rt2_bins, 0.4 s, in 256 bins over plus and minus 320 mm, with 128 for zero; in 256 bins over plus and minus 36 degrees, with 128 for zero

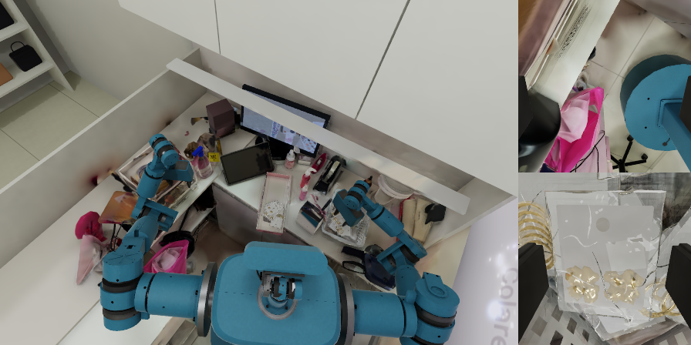R 451 -318 58, 0 0 -100, -86 -52 0, 57. L 470 405 230, 4 -3 -100, -2 -100 3, 72. Camera -110 48 1288, 53 2 -85, 8 -100 2

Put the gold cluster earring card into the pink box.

0 128 127 131 128 128 128 57 128 128 128 128 128 128 0
